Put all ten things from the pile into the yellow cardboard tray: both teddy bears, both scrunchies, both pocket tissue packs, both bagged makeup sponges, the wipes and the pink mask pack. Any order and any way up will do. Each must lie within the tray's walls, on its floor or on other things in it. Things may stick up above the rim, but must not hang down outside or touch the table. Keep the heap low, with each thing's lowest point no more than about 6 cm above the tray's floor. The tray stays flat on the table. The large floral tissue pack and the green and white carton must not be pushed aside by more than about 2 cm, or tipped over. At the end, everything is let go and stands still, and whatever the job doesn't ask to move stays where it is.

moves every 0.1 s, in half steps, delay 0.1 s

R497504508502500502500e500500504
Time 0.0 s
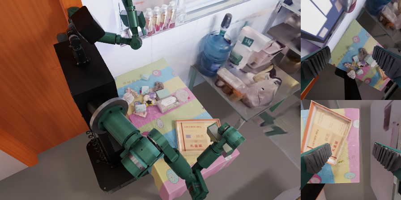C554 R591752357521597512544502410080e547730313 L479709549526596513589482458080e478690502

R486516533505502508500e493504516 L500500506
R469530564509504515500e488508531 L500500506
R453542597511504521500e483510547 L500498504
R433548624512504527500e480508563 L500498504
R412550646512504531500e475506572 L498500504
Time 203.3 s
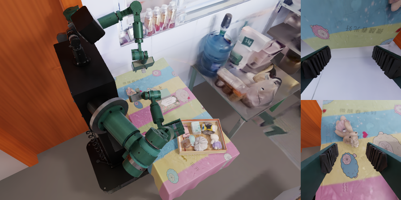C554 R475789473476578558592499538054e519725364 L481767520485587546406502465079e478650529

R500504506500500500512
R497508512502500500512
R495508516502500500505
R495510516
R493508516502500502500
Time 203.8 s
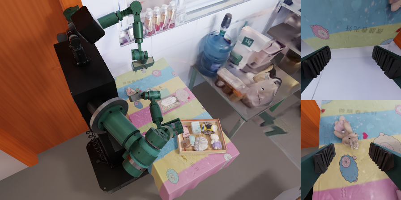C554 R474791476476577559592499538066e517725366 L481767520485587546406502465079e478650529

R495508516
R495508512
R495508510
R495510512
R495514512
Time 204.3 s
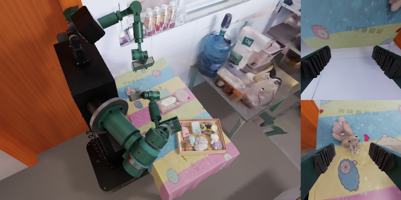C554 R473793479476577560592499538066e514723368 L481767520485587546406502465079e478650529

R493512512
R493510510
R495510510
R497510510
R495508508
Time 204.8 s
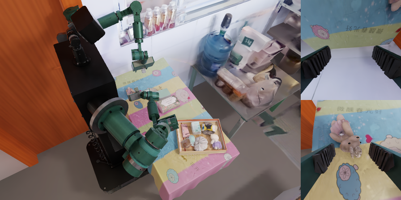C554 R472796481476577560592499538066e512722371 L481767520485587546406502465079e478650529

R496506506
R498506506e499490510
R498506506
R498506506
R498504506
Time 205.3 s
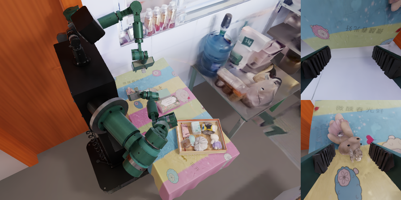C554 R471798483476577560592499538066e510720373 L481767520485587546406502465079e478650529

R498504504
R498504504
R498504504
R498504504
R498502504
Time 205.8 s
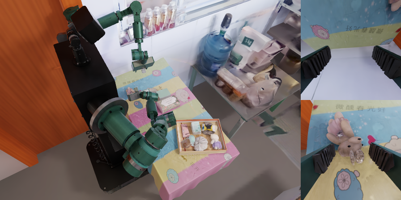C554 R471800484476577560592499538066e508719375 L481767520485587546406502465079e478650529

R498502504
R498502504
R498504504
R500504504
R500502502
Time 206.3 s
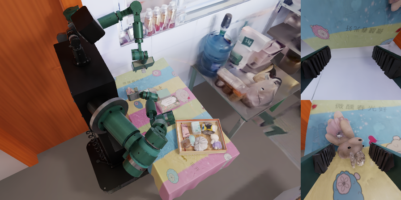C554 R471800485476577560592499539066e507718376 L481767520485587546406502465079e478650529

R498502502
R498504504
R498502502
hold
hold
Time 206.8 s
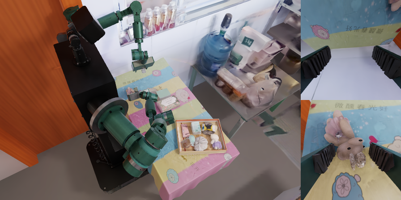C554 R470801485476576560592499538066e506718376 L481767520485587546406502465079e478650529

hold
hold
R500500500502500500460
R500500502502500500460
R498500502500500500460
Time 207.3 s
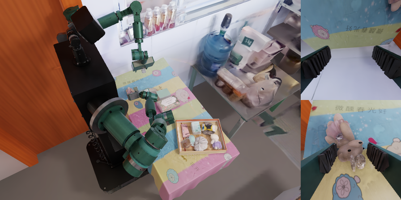C554 R470800486476576561592499538051e506718376 L481767520485587546406502465079e478650529

R500500500500500500460
R502502498500500500460
R500500500500500500460
R500500500500500500460
R500476500
R500450500
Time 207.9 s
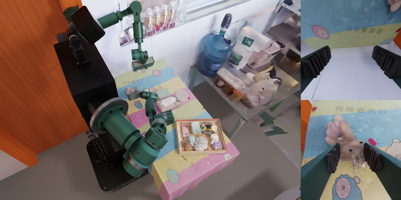C554 R470799485475576560593500538043e509718375 L481767520485587546406502465079e478650529

R513426489
R526412478
R547420461
R558428450
R564434444
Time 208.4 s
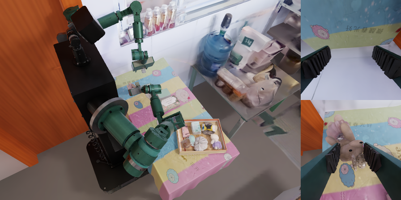C554 R476779480475576561592500538043e521719370 L481767520485587546406502465079e478650529

R562432444
R562432446
R562432446
R536460468
R513490491
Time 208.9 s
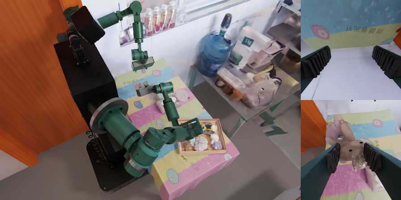C554 R491762467476576561592499538043e540717359 L481767520485587546406502465079e478650529

hold
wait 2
R512506495500504500490e505504490
R550522475498514504490e517514461
R596544445493528508490e532526422
R637562411491540507490e540530387
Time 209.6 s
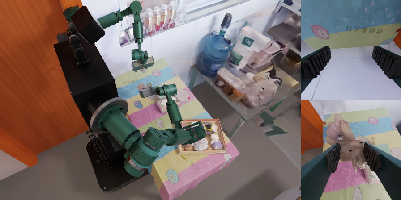C554 R502765461480576561596503528043e545719348 L481767520485587546406502465079e478650529

R661568383490548505490e544526359
R673568356490550503490e541516340
R672560336490548499490e536500330
R658546329490546495490e532480336
R636526337490538493490e524466353
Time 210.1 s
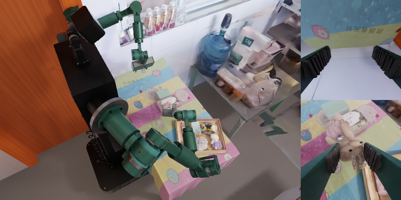C554 R541779428503580559599506488043e553722316 L481767520485587546406502465079e478650529

R606512357491530491490e517460379
R576502389495522492490e512462411
R543498435496510494490e506474446
R518500475e501490480
R502500496
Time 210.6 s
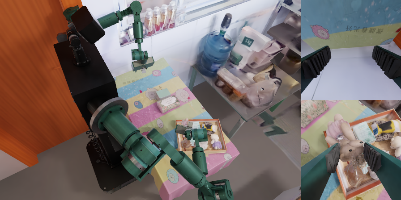C554 R562781399520583553595498468043e557714291 L481767520485587546406502465079e478650529

hold
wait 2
R500508498
R500516498
R500520500
R498518500
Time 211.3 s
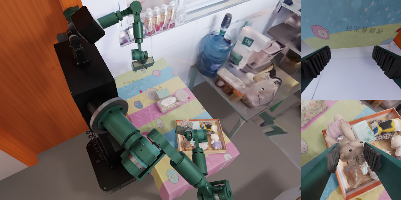C554 R562784399520583553595498467043e556715290 L481767520485587546406502465079e478650529

R498518498
R498516498
R498514500
R498508500
R500508500
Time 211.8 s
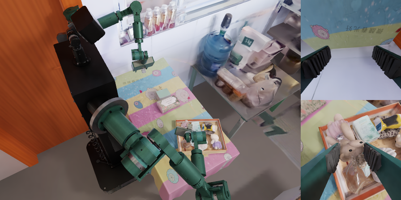C554 R562787399520583553595498467043e555716290 L481767520485587546406502465079e478650529

R500510500
R498510500
R498510500e504496502
R500510500e506496502
R500508500
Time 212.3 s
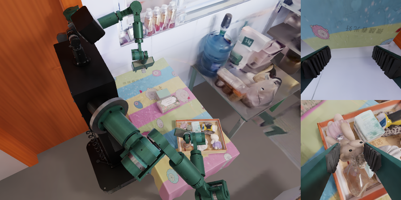C554 R561790399519583553595499468043e555717290 L481767520485587546406502465079e478650529

R500506500
R500506500
R500506500
R500504500
R500504500
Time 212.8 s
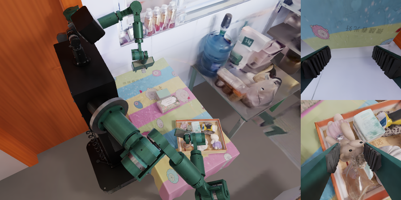C554 R562791399520583553595498467043e555717290 L481767520485587546406502465079e478650529

R500506500
R500506500
R498504500
R498504500
R500506500
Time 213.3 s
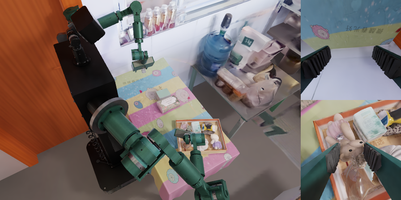C554 R562792399520583553595498467043e554717290 L481767520485587546406502465079e478650529

R500506500
R500504500
R500504498
hold
hold
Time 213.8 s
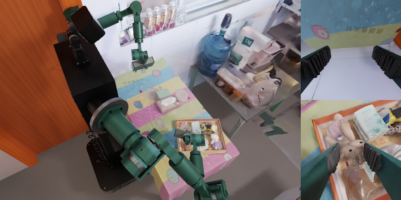C554 R562794399520582553595499467043e554718290 L481767520485587546406502465079e478650529

hold
hold
R500500500500500500514
R498500500500500500514
R500500500500500500511
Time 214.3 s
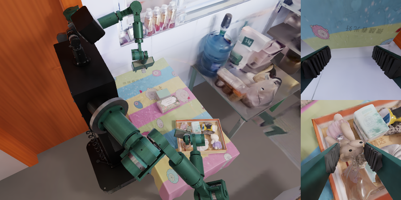C554 R562794399520582553595498467056e554718290 L481767520485587546406502465079e478650529

hold
hold
hold
R495480488
R490458475
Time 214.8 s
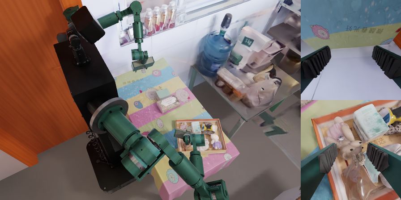C554 R561792398519582553595499468056e555716289 L481767520485587546406502465079e478650529

R489444463
R487438457
R487436455
R487436457
R489436457
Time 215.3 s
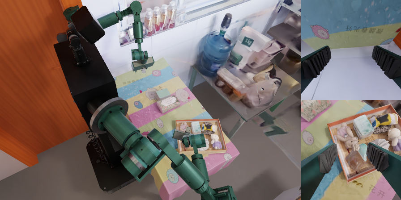C554 R556776388519582553595499468056e560705282 L481767520485587546406502465079e478650529

R489434455e584350508
R496462474
R507480486e529442510
R504494498
hold
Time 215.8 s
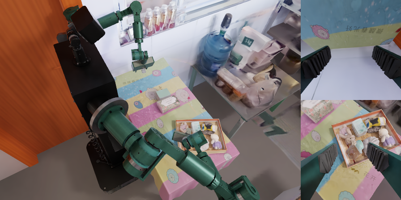C554 R555768382519583553595498468056e569687281 L481767520485587546406502465079e478650529

hold
hold
hold
hold
hold
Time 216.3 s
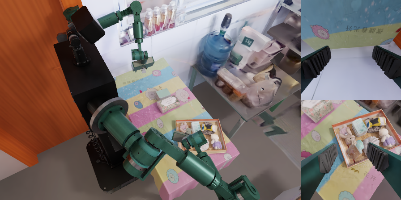C554 R555768382520583553595498468056e569687281 L481767520485587546406502465079e478650529

hold
hold
hold
hold
hold
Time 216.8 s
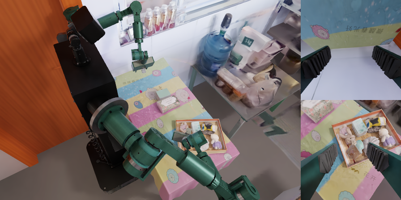C554 R555768382520583553595498468056e569687281 L481767520485587546406502465079e478650529

hold
hold
hold
hold
hold
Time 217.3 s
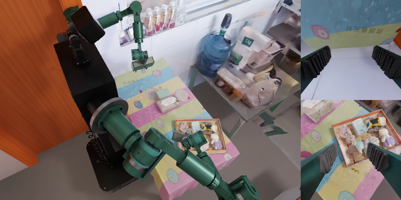C554 R555768382520583553595498468056e569687281 L481767520485587546406502465079e478650529

done
